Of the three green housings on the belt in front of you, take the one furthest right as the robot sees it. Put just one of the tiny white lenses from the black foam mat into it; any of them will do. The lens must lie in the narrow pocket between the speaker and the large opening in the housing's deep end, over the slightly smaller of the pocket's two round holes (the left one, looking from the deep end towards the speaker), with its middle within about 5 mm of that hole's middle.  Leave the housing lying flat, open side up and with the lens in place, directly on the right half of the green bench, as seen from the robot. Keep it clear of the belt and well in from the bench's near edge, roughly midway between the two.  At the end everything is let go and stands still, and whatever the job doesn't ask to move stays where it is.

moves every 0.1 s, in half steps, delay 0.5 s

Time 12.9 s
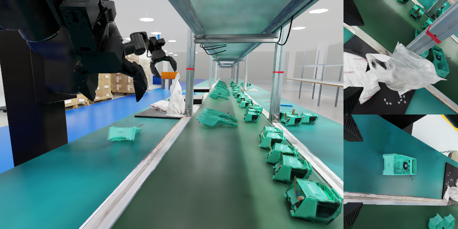C510 R466521398501577564600500498108e376471360 L494513592540588474410533471108e387471602

L473510486504512506500e496482498
L493502497
hold
hold
hold
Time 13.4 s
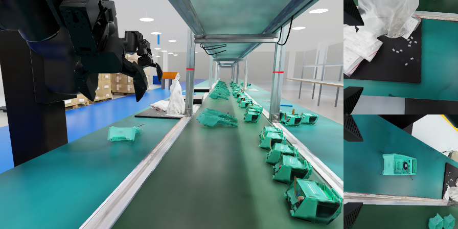C510 R466521398501577564600500498108e376471360 L470524579519597486405522521108e377454599

L503502497503504499500e503498503
L516504489507516494500e514500513
L531508474509534489500e533500525
L540512458511552485500e551502537
L543516445514568482500e568502545
L541522431515580480500e584502547
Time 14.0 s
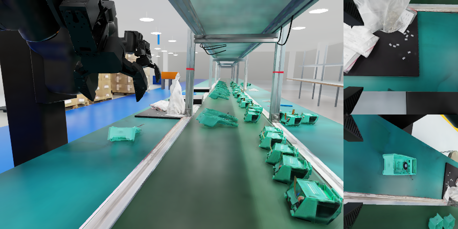C510 R466521398501577564600500498108e376471360 L469525578519597487405521523108e379452601

L530528415514590482500e598502546
L511534409515600485500e610502543
L492542412516606487500e620504534
L472550423517608492500e624504525
L458554441518606499500e627504513
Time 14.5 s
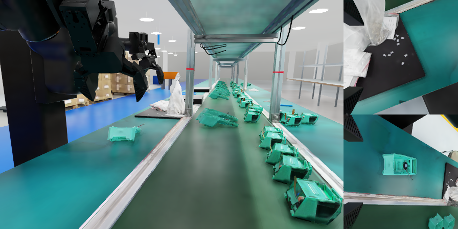C510 R466521398501577564600500498108e376471360 L480528567527595487433528569108e392453608

L452554466521604502500e627504505
L454554491523598503500e621504493
L461548514524590506500e611504485
L471540527525578507500e600504480
L487532536526566505500e586504476
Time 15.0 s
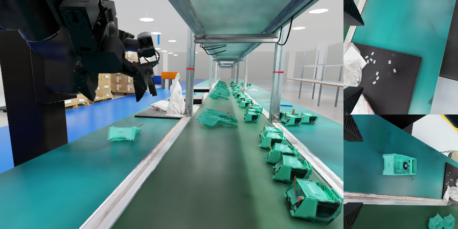C510 R466521398501577564600500498108e376471360 L477539547519596478521518596108e420453616

L494524534522554505500e571504476
L503514529516538503500e549502482
L505506518510522502500e529502489
L502502505504508502500e513500495
L504500500
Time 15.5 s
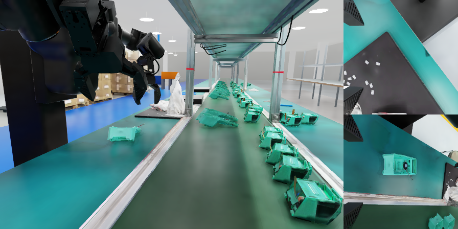C510 R466521398501577564600500498108e376471360 L469550551502600492583503556108e446454613

hold
hold
hold
hold
hold
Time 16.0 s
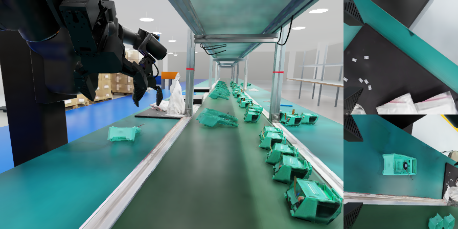C510 R466521398501577564600500498108e376471360 L469552555499600500592501540108e455455610

hold
L501504503500500500460
L500506504500500500460
L498506504500500500460
L497506501500500500460
L496508500500500500460
L496508500500500500460
L496508500499500502468
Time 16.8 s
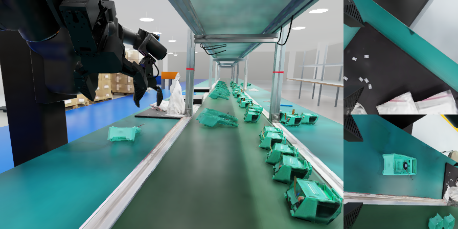C510 R466521398501577564600500498108e376471360 L470553555500600500592500540089e455455610

L496508500499500502482
L496508500502500501492
L496508500
L496508500
L497506501
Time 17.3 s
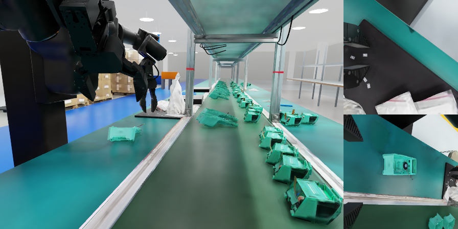C510 R466521398501577564600500498108e376471360 L470554555500600500592500540026e455455610

L497506501
L497508501
L496508500
L496508500
L496508500
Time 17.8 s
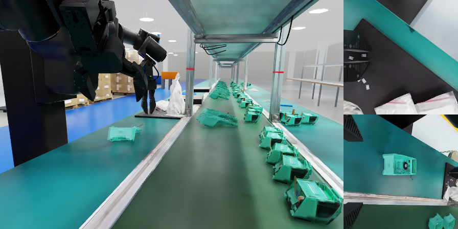C510 R466521398501577564600500498108e376471360 L470556555500600501592499540019e456455610

L500500500
L500500500
L500498500
hold
hold
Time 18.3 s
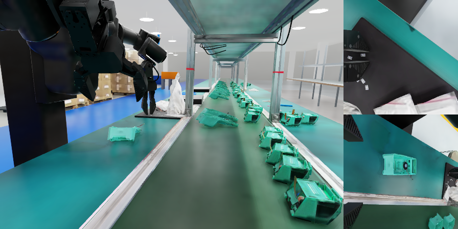C510 R466521398501577564600500498108e376471360 L470557555501600501592499540019e456455610

L500500500500500500482
L500500500500500500482
L500502500500500500488
hold
hold
hold
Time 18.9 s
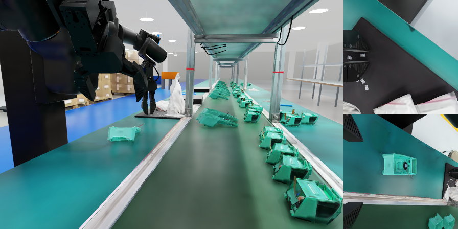C510 R466521398501577564600500498108e376471360 L470557555500600501592500540013e456455610

L499490497500498500496
L501478494500496500496
L504466476500488500496
L511458464499480497496
L516456448499472497496
L515454439501468498496
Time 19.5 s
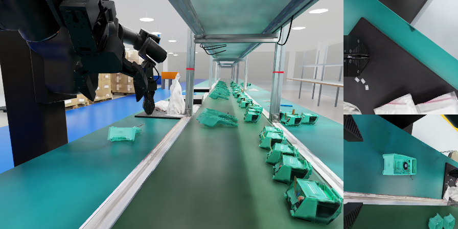C510 R466521398501577564600500498108e376471360 L470557555500600501591500541005e457455609

L516456437501466498496
L512458438501466498496
L510464448499472497496
L506470457498480499496
L504482476500490500496
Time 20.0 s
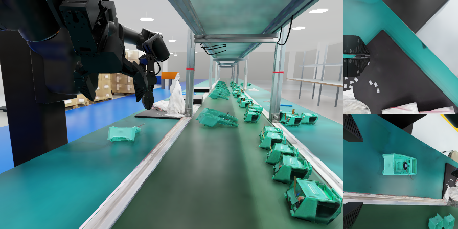C510 R466521398501577564600500498108e376471360 L471546544500600501581500558005e462455606

L504492491
hold
hold
hold
L502498496e500500500
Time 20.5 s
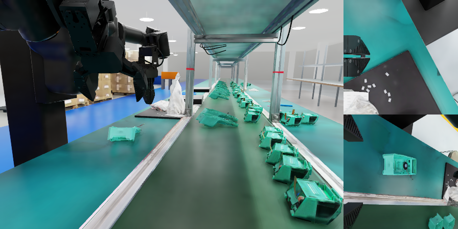C510 R466521398501577564600500498108e376471360 L473539533500600501566499575005e469454602

L506500485498498499496e509500493
L510504472498494499496e522500484
L518504458499490497496e534502471
L522504444499488497496e545504461
L523506432499486497496e553506449
L523508421499484497496e557506439
L521508411499482497496e559508430
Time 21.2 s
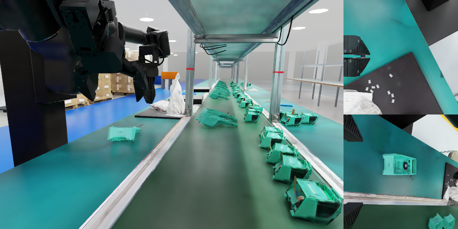C510 R466521398501577564600500498108e376471360 L474538530501600500565499576005e473453599

L518508403499480497496e556510420
L511508394498478499496e553514412
L503506388498478499496e548516403
L493506386498478499496e542516398
L484504386497476501496e534518395
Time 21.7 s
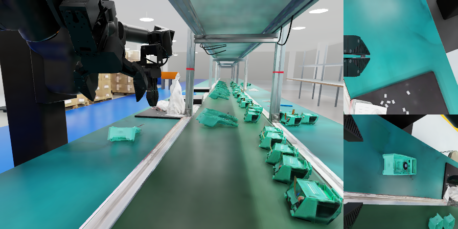C510 R466521398501577564600500498108e376471360 L480539511504600499553499585005e485455586

L474504389497476501496e526518394
L466502392499476502496e517518390
L457500399500478504496e509520393
L452498405498478504496e501518398
L448496414500480504496e495516406
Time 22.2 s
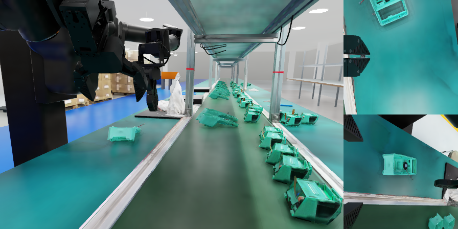C510 R466521398501577564600500498108e376471360 L480541483505600499535500594005e496458561

L445496426500482504496e490516413
L447494436500484504496e485514424
L450494450502486505496e485512435
L459496458500488504496e485508448
L469498471501492503496e488506462
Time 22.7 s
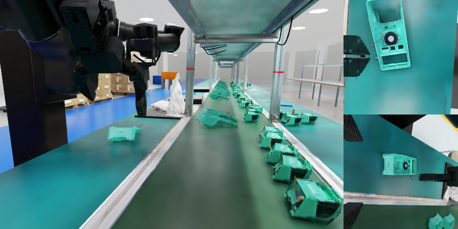C510 R466521398501577564600500498108e376471360 L469540458503600499515500599005e499462536

L481498483e492504477
L490500493e497504492
L496500498
hold
hold
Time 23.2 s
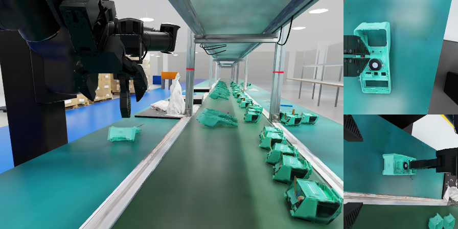C510 R466521398501577564600500498108e376471360 L459539446501600500503500600005e496464521

hold
L495512496
L493524495
L493528495
L494522498
L496520498
L496522498
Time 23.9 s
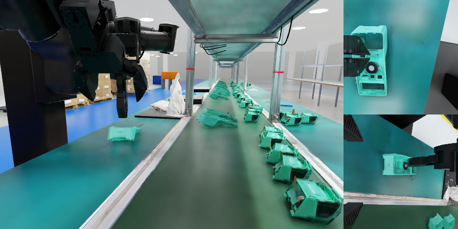C510 R466521398501577564600500498108e376471360 L457539445500600500503500600005e495465518

L498522499
L498520499
L498518499e496524505
L497516501e493524506
L495516502
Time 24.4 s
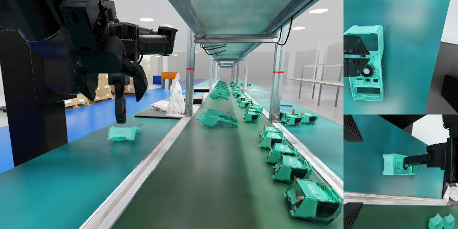C510 R466521398501577564600500498108e376471360 L456544444500600500503500600005e494467517

L500512500
L500512500
L500512500
L500512500
L500512500e495518507
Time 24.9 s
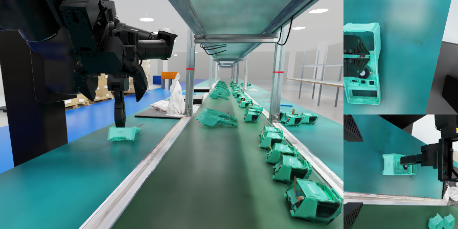C510 R466521398501577564600500498108e376471360 L456548444500600500503500600005e493471517

L499510502e495520507
L497510501
L500508500
L500508500
L500510500
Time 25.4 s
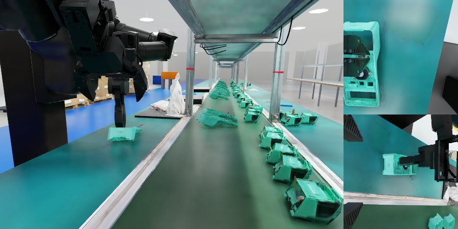C510 R466521398501577564600500498108e376471360 L456551443501600500503500600005e492472517

L502512501
L500512500
L500510500
L499506502e498514506
Le498512506
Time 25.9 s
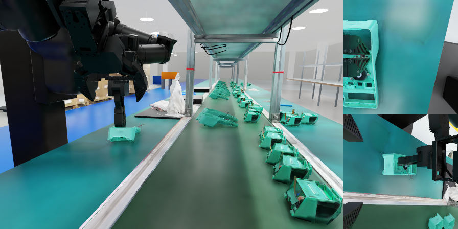C510 R466521398501577564600500498108e376471360 L456552443500600500503500600005e492475518

hold
hold
hold
L500500500500500500514
L500500500500500500507
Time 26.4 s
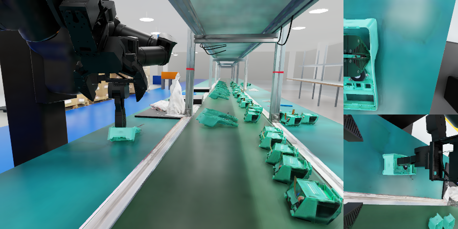C510 R466521398501577564600500498108e376471360 L456554444500600500503500600005e491476518

hold
hold
hold
hold
hold
hold
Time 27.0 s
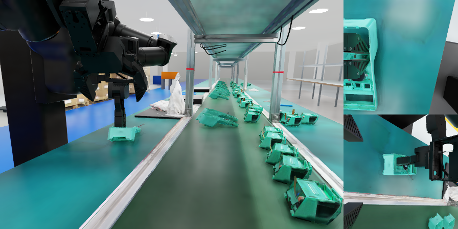C510 R466521398501577564600500498108e376471360 L456554444500600500503500600012e491477518

L500492500
L500484500
L501466498
L501452498
L502442496498500499540
L501440498498500499540
L502442496498500499540
L501448498498502499540
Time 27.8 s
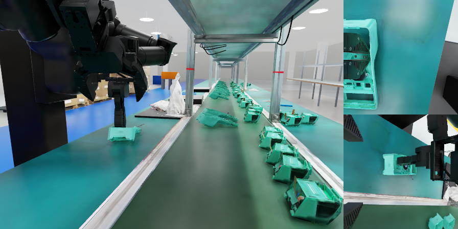C510 R466521398501577564600500498108e376471360 L455552444500600501503499600012e492476518

L501462498498502499540e511458496
L501472498498500499531e511458494
L505484498499500497517
L500494500500502500506
hold
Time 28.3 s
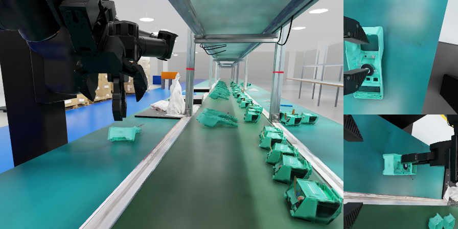C510 R466521398501577564600500498108e376471360 L456538444500600500503500600061e493470518

hold
hold
hold
hold
hold
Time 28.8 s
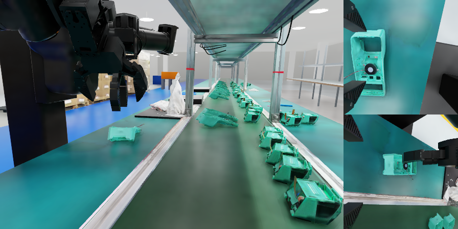C510 R466521398501577564600500498108e376471360 L456535444499600500503500600092e495465517

hold
hold
hold
hold
hold
